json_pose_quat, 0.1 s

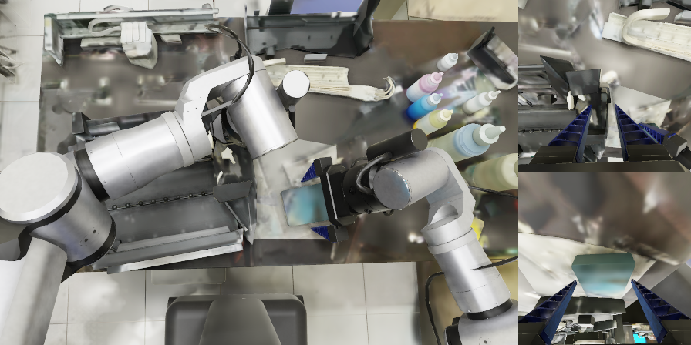R 287 -173 20, -6 33 -94, -98 -17 0, 103. L 425 -28 93, 18 2 -98, 15 -99 1, 44. Camera 227 0 846, 15 -7 -99, -1 -100 7
{"right": {"position": [0.287, -0.173, 0.020], "rotation": [0.112, -0.755, 0.633, 0.131], "gripper": 0.103}, "left": {"position": [0.425, -0.028, 0.093], "rotation": [0.002, -0.993, -0.075, -0.090], "gripper": 0.044}}

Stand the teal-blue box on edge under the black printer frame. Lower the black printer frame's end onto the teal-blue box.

{"right": {"position": [0.286, -0.173, 0.016], "rotation": [0.112, -0.754, 0.634, 0.131]}, "left": {"position": [0.423, -0.027, 0.087], "rotation": [0.004, -0.993, -0.074, -0.089]}}
